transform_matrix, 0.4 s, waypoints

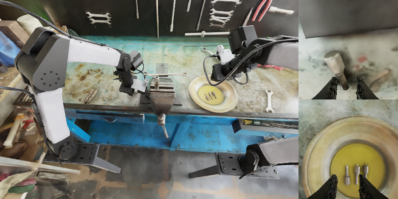R 340 -262 137, 44 10 -89, 21 -98 0, 27. L 328 147 14, 9 -2 -100, -98 16 -9, 24. Camera -87 2 563, 56 6 -83, 7 -100 -3
right matrix: 0.872 0.214 0.441 0.340 0.190 -0.977 0.098 -0.262 0.451 -0.002 -0.892 0.137; gripper: 0.027
left matrix: -0.159 -0.983 0.092 0.328 -0.987 0.158 -0.016 0.147 0.001 -0.093 -0.996 0.014; gripper: 0.024

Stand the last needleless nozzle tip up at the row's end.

right matrix: 0.893 0.215 0.395 0.327 0.198 -0.977 0.084 -0.266 0.404 0.003 -0.915 0.148; gripper: 0.028
left matrix: -0.155 -0.984 0.093 0.330 -0.988 0.154 -0.018 0.149 0.003 -0.094 -0.996 0.014; gripper: 0.023
